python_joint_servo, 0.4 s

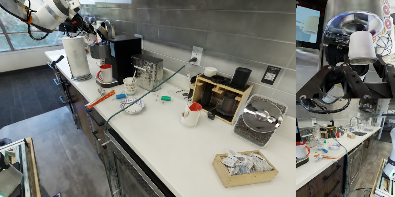R joints 32 12 9 -97 -40 152 47, 625 491 371, 72 26 -65, -35 94 -1, 44. Camera 248 -580 519, 54 66 -53, 78 -63 2
arm.servo_j([0.561, 0.216, 0.156, -1.685, -0.701, 2.652, 0.816])
arm.gripper.move(0.044)

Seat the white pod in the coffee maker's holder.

arm.servo_j([0.542, 0.308, 0.150, -1.627, -0.727, 2.692, 0.818])
arm.gripper.move(0.004)
